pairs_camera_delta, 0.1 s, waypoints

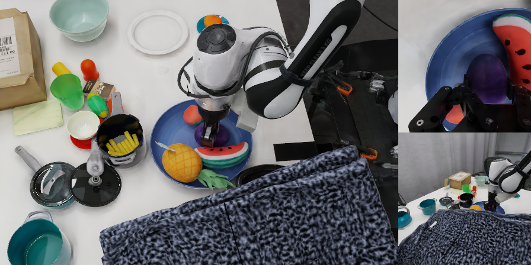R 35 4 1046, 1 50 86, -25 84 -48, 56. Camera 943, -1 -50 -86

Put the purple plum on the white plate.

position x=-5 y=-37 z=-43 rotation rx=+0.0 ry=-0.4 rz=-0.1 grip=-40
